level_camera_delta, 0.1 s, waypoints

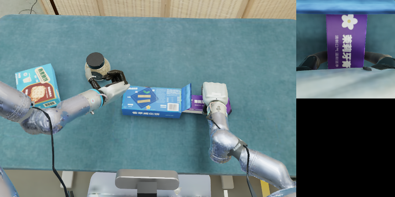R 210 841 414, -13 99 0, 6 1 100, 53, tips 4 93 118, -9 139 136, -17 81 89, -32 82 77, -48 77 69. L -145 701 454, -52 36 77, 74 64 20, 90, tips 15 74 134, 26 154 141, 39 79 103, 47 79 80, 66 76 77. Camera 872, 0 89 46, 100 0 0

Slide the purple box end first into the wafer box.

R488502500500500500476t500500500i500500500 L499499500500500500499t500499500i500500500
